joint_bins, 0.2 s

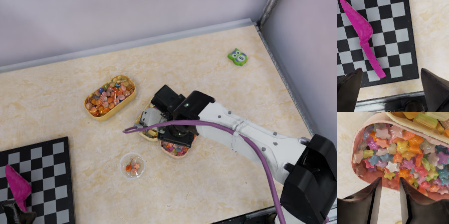R joints 34 112 88 -57 -5 -30, 312 -95 64, 6 17 -98, 90 -44 -2, 25. L joints 25 51 59 -64 21 27, 200 349 197, 62 -11 -78, -16 -99 1, 85. Camera 152 0 740, 36 -10 -93, -24 -97 1

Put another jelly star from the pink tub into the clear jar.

128 129 124 133 128 128 75 128 128 128 128 128 128 255
